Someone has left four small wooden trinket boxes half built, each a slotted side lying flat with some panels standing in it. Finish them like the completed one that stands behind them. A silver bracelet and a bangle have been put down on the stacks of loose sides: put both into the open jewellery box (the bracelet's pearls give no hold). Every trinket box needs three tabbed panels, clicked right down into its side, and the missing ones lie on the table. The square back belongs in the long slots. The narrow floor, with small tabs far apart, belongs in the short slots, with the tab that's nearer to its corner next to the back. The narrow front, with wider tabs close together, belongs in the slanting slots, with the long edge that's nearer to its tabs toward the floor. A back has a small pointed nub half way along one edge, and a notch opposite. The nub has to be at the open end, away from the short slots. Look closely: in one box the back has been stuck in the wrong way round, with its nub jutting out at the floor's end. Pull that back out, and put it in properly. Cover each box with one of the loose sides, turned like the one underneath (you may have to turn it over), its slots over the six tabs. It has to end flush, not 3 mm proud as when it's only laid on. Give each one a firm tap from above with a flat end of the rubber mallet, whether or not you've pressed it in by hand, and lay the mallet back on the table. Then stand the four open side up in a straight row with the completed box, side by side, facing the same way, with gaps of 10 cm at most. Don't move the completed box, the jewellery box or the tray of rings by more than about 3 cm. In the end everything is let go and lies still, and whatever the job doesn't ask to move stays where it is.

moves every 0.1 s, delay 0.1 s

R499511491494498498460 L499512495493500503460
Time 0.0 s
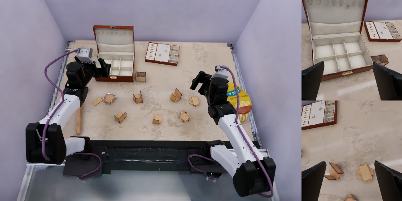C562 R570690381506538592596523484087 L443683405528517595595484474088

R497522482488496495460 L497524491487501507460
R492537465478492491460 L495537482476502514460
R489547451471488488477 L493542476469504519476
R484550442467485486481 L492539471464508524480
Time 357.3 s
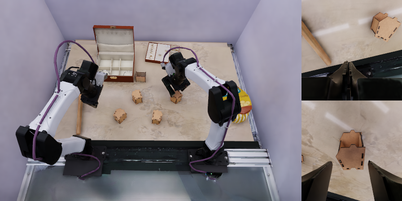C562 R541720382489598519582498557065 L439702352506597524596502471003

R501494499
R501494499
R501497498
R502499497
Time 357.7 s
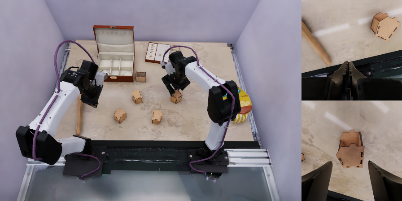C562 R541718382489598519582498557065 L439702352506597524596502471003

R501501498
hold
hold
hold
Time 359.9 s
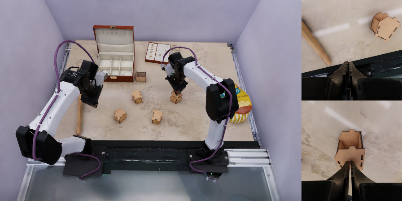C562 R542722381491599514582499557003 L439702352506597524596502471003

R520572445472504489500
R522573442472508488500
R529591419461498487500
R537609395450488486500
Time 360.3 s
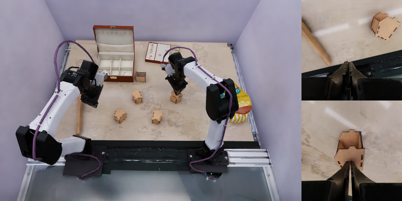C562 R542722381491599515582499557003 L439702352506597524596502471003

R537608395450488486500
R500500500500500500500
R500500500500500500500
hold
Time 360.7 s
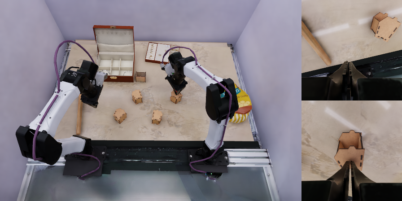C562 R541722382490599514581500559002 L439702352506597524596502471003

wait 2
R501495499
R501491499
R501488499
R501485499
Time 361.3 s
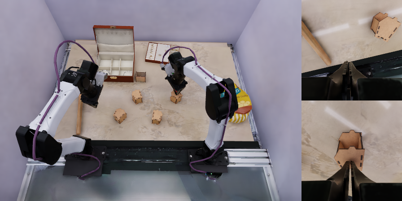C562 R541721382490599514581500559002 L439702352506597524596502471003

R501487498
R502489496
R502492496
R502494496
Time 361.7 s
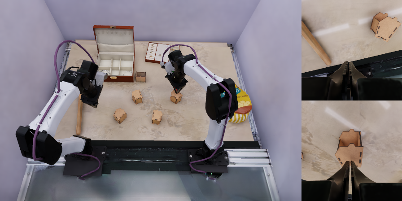C562 R541719382490599514581500559002 L439702352506597524596502471003

R501494497
R501494498
R501493499
R501494499
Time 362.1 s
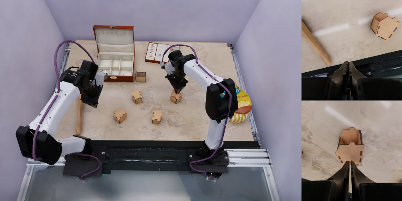C562 R541719382491599513581500559002 L439702352506597524596502471003

R500494500
R500495500
R500495500
R500496500
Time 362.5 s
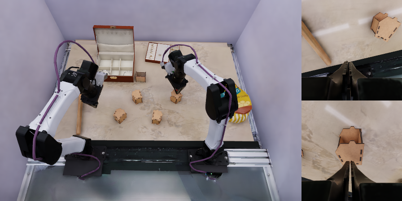C562 R542719381491599513581500559002 L439702352506597524596502471003

R499497501
R499499500
hold
hold
